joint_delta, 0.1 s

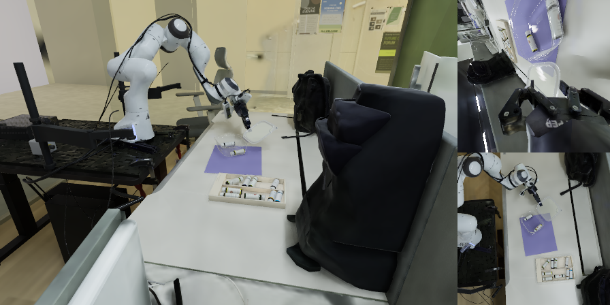R joints 78 52 -42 -112 -34 134 62, 546 206 97, 44 -72 -53, 3 61 -79, 62. Camera 682 -1194 570, -16 90 -41, 98 18 0

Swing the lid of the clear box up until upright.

R552467457439513520631499
